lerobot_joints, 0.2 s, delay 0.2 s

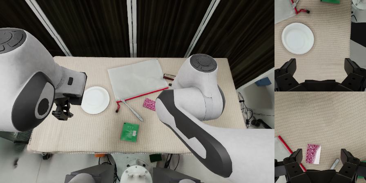R joints 2 -16 13 -152 5 136 68, 392 -143 190, -1 0 -100, -98 21 1, 70. L joints 1 -42 -1 -154 1 112 45, 328 253 312, 1 2 -100, -100 1 -1, 85. Camera 164 26 835, 39 -1 -92, 5 -100 3
{"right_j1.pos": 2.4, "right_j2.pos": -15.6, "right_j3.pos": 13.3, "right_j4.pos": -151.9, "right_j5.pos": 5.4, "right_j6.pos": 136.3, "right_j7.pos": 68.2, "right_grip.pos": 82, "left_j1.pos": 0.7, "left_j2.pos": -41.7, "left_j3.pos": -0.8, "left_j4.pos": -153.6, "left_j5.pos": 0.7, "left_j6.pos": 112.4, "left_j7.pos": 45.2, "left_grip.pos": 100}

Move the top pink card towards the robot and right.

{"right_j1.pos": 2.5, "right_j2.pos": -4.3, "right_j3.pos": 16.9, "right_j4.pos": -148.8, "right_j5.pos": 2.3, "right_j6.pos": 144.7, "right_j7.pos": 77.6, "right_grip.pos": 82, "left_j1.pos": 0.7, "left_j2.pos": -41.7, "left_j3.pos": -0.8, "left_j4.pos": -153.6, "left_j5.pos": 0.7, "left_j6.pos": 112.4, "left_j7.pos": 45.2, "left_grip.pos": 100}
